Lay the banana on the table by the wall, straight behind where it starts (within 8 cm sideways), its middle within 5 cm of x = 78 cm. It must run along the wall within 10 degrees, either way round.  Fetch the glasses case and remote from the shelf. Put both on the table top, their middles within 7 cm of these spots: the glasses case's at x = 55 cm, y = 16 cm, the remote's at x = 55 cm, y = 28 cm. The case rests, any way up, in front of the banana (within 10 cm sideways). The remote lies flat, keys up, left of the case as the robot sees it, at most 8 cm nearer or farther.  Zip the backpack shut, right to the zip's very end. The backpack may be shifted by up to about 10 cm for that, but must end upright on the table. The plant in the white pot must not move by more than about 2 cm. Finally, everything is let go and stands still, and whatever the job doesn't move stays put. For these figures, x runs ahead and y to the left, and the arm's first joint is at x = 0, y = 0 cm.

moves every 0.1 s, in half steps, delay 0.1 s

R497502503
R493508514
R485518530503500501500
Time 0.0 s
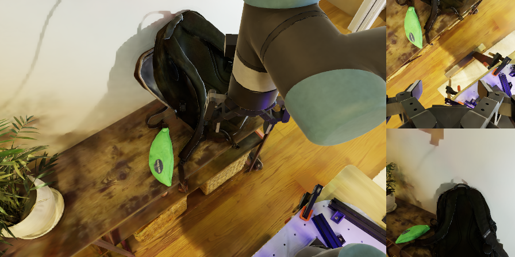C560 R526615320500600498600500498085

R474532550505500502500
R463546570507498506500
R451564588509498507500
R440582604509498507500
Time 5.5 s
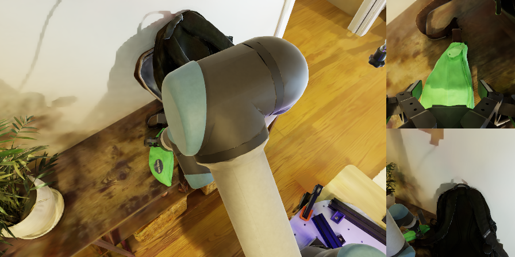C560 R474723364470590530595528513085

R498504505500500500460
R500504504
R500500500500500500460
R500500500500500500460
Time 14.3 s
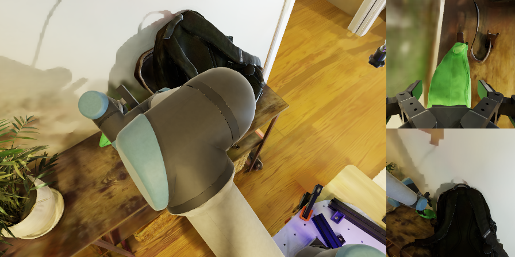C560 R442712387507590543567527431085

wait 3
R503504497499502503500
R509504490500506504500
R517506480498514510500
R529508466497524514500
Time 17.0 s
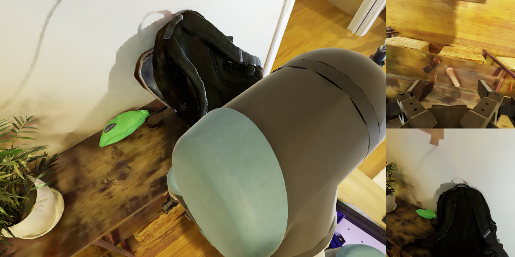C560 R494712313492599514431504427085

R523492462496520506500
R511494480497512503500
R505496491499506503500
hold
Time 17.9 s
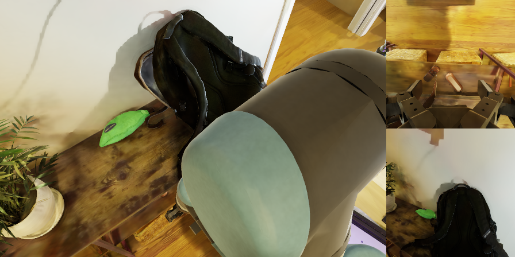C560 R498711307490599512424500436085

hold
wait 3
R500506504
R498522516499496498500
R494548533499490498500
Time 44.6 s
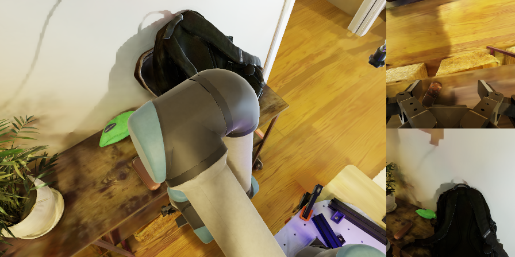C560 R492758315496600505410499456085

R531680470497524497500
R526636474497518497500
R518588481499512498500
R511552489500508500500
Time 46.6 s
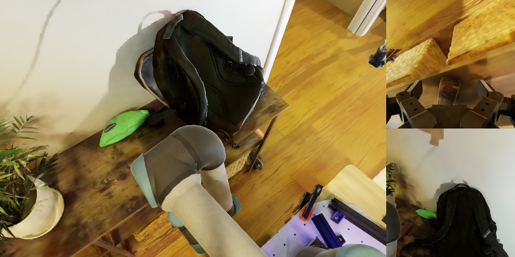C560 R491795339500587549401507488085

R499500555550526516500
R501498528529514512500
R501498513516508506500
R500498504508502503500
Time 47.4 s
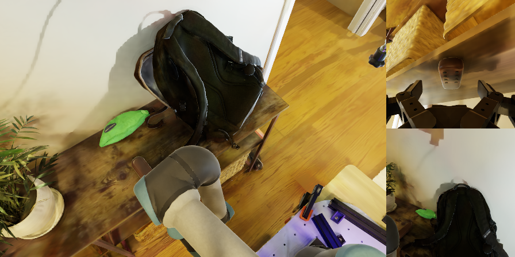C560 R491795348502570571400499503085

hold
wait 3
R500508511497500499489
R500514520497500499489
R500520530497500499489
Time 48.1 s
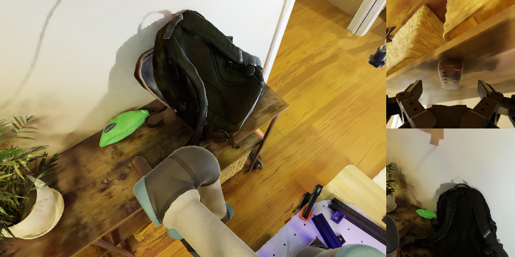C560 R491796348501570571400500502085

R500526537
R501528539
R501528539
R502528536500500500489
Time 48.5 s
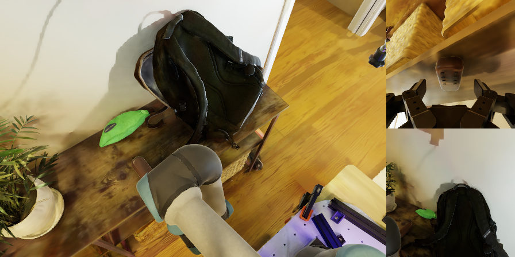C560 R491798352501571571400500502074

R503526533500500500489
R503522527500500500479
R503520523500502500479
R502514514500502500478
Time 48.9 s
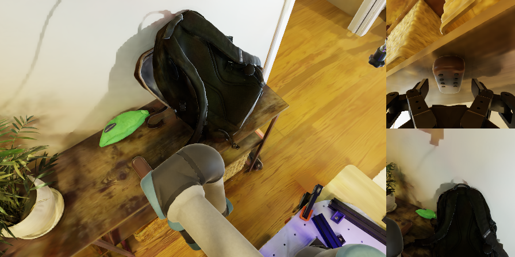C560 R490800356501570571400500502065

R502510510500502500482
R502508506497500499489
R503506503497500499492
R504506500
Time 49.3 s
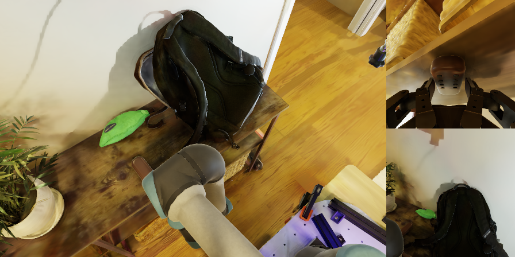C560 R490801357501570571400500502046

R503504501
R503502501
hold
hold
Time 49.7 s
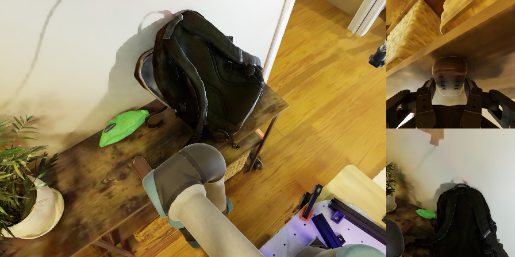C560 R491802357501571570400500502045

hold
hold
hold
R500498500503500501460
R498498501503500501460
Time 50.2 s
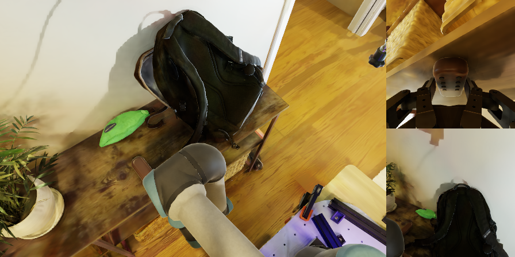C560 R491802357502571570400500502045

R498498501503500501460
hold
R500500500500500500460
R500500500500500500460
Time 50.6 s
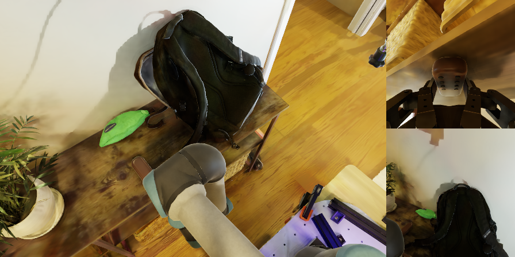C560 R491802358502571571400500502041

R500502500500500500460
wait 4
R504492490
R507484482
R509476475
R509468470
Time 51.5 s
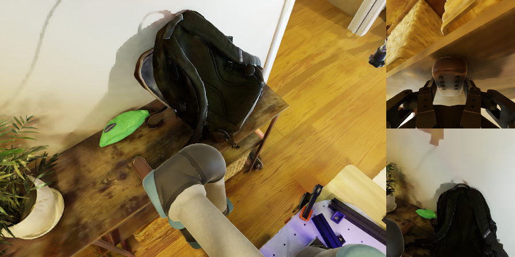C560 R491802356502571571400500502041

R509464470
R509462470
R506468478
R503476486
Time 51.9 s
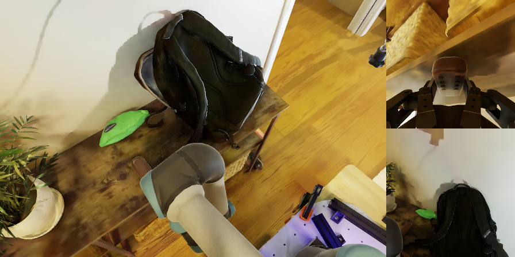C560 R493798353502571570400500502041

R501484493
R499488498
R498492501
R497494503
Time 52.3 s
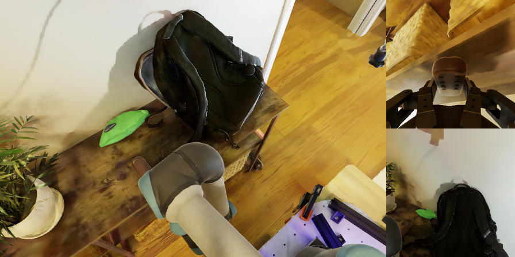C560 R493796351502571571400500502041

R497498503
hold
hold
hold
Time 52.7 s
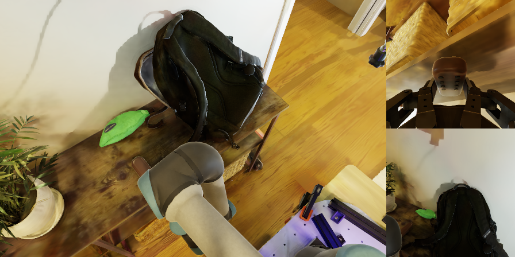C560 R493796351501571571400500502041

hold
hold
R502504499
R504504498
R504504498
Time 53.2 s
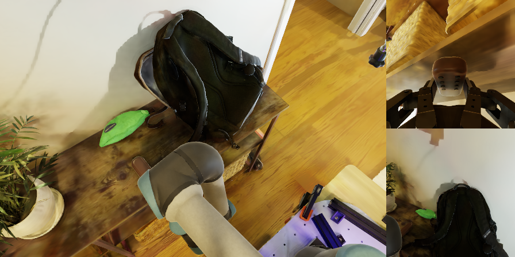C560 R493796351501570571400500502041

R503504497
R501498487496500500490
R496492476491498499490
R492486466487498499490
R490480461485498500490
R486478458483498501490
R486476458483498501490
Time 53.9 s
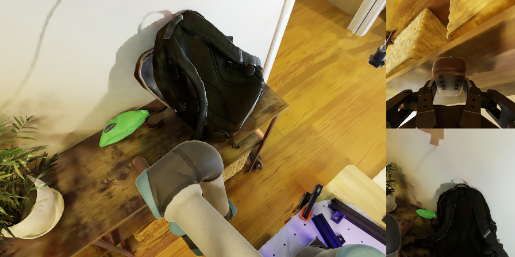C560 R493795348501574567400500502041

R486474456483496501490
R485476461486496502490
R488474462486496502490
R488472462485496500490
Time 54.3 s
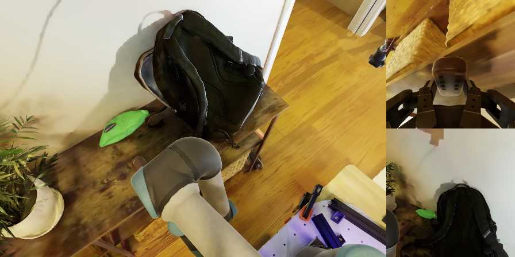C560 R491793343501578562400500500041

R490470461483496501490
R489468459481494502490
R489466459480494500490
R489466459480494500490
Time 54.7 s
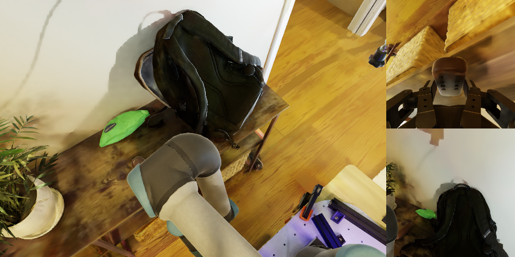C560 R490790338499583556400500498041

R491468463483496501490
R491468465483494501490
R493466464483494501490
R493464464482492499490
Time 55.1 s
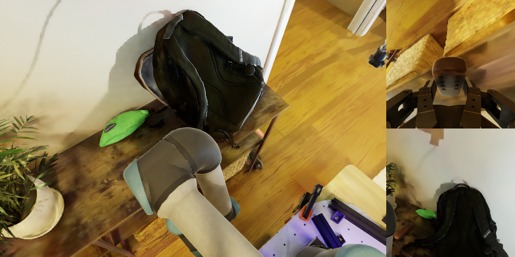C560 R490787334498587550400500496041

R495462463480492500490
R496460465480492500490
R496458465480492500490
R497466473485494500490
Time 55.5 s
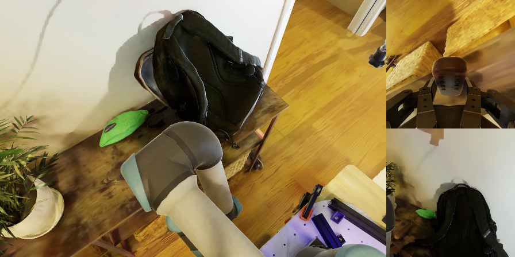C560 R489783329497590543400500493041

R498464475485492500490
R498462475484492498490
R498460475484490498490
R499456472484488498490
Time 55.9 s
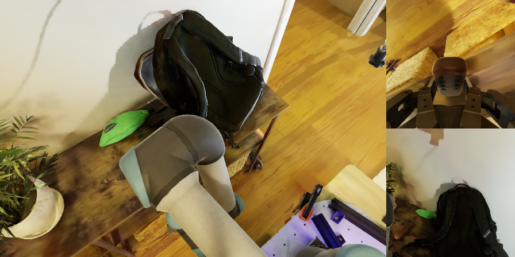C560 R489779326496593536401500490041

R499456472484488498490
R499454472482488499490
R500462478487490499490
R500460480486490497490
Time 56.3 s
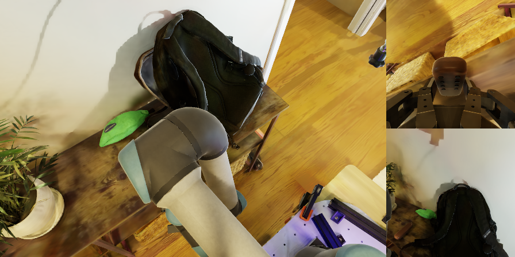C560 R489775322496595529401500485041

R500460480486490497490
R502456480486488497490
R502452480486488497490
R501450478486486497490
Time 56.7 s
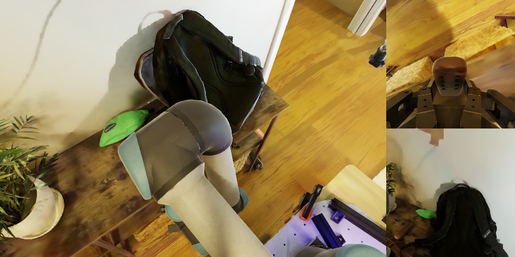C560 R489770320496597523402500481041

R501450478486486497490
R500456480488488498490
R501456482488488498490
R502454484490486498490
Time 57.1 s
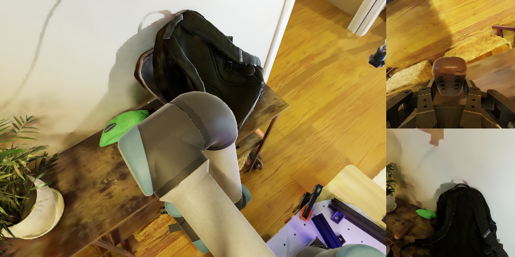C560 R489765317496598518403500475041

R502452484490486498490
R504450483490484498490
R504448483490484498490
R504448483490484498490
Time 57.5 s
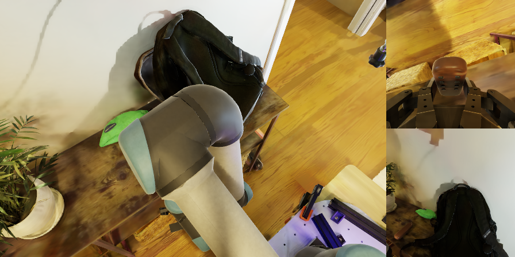C560 R490760315496599513405500470041

R504448483490484498490
R503458486493488499490
R503458488495488498490
R502458488495486498490
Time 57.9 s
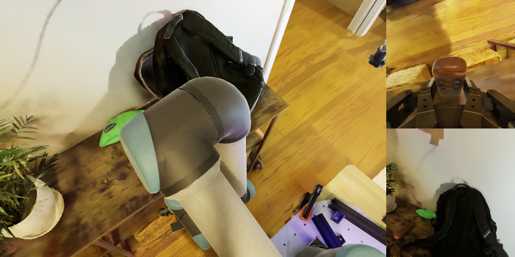C560 R490755313496600509407500464041

R503454488497486497490
R503452488497484499490
R503450486497484499490
R503448486497482499490
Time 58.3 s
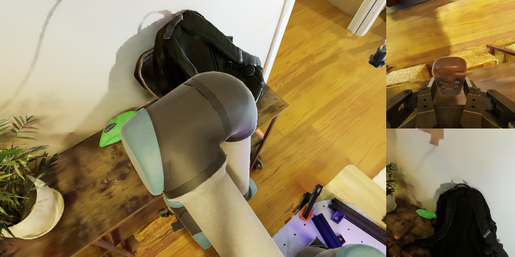C560 R491750312497600507409500458041

R502448484497482499490
R503452486497484499490
R501452487498484501490
R501452487501484502490
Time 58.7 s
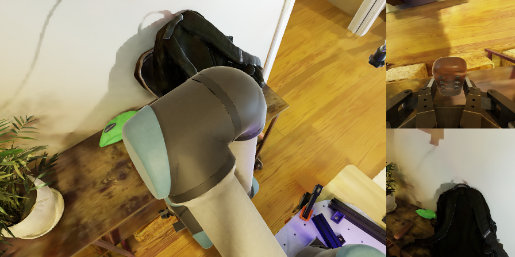C560 R491744310497600506412500452041

R501450487501482502490
R501450487503482503490
R501448487503480503490
R501448487503480503490
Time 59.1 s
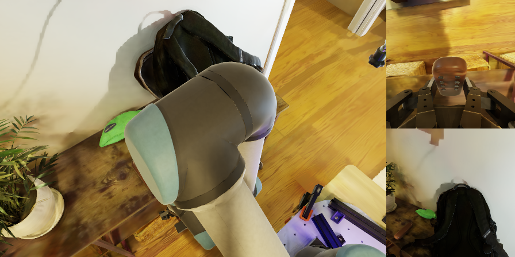C560 R491739309496600506416500446041

R501448487503482503490
R499448487506480504490
R497448488507480506490
R497448488509480507490
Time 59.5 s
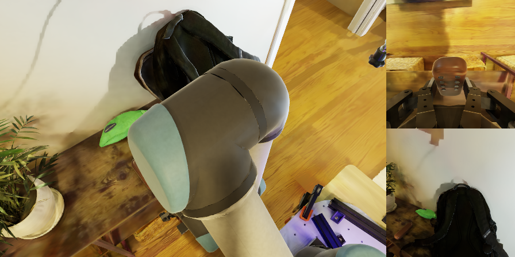C560 R491733308495600507420500440041

R495446489510480509490
R494446492511480511490
R494452492510482509490
R489452494511480511490
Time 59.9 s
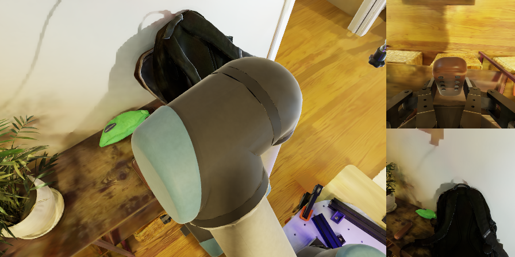C560 R491728306491599510425500433041

R485452495512480512490
R481450497513480514490
R480448498515478515490
R480452500513480514490
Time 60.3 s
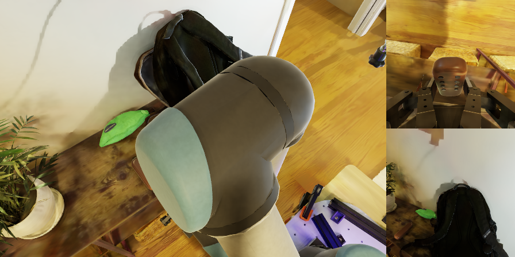C560 R490723306486598513431500428041

R475458502513482514490
R468462507513484514490
R463466509513484516490
R457468512513484516490
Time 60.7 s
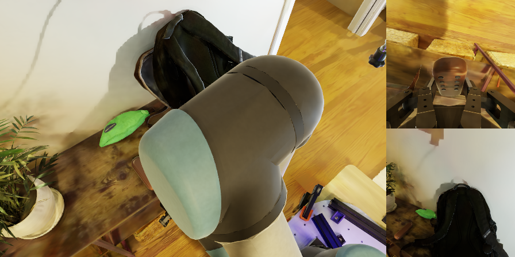C560 R487718306480597516437500423041

R455468512513484516490
R459472511511484515490
R457478512511488515490
R453482513510490513490
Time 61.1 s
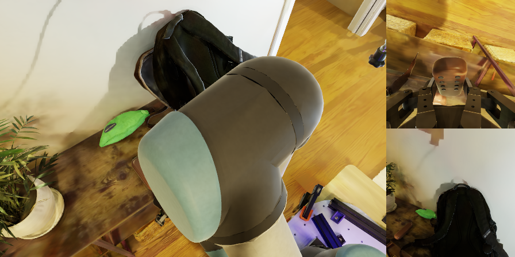C560 R483715307473594519442500419041

R452486514510492513490
R450490515509494511490
R448492516507494512490
R449492517507494512490
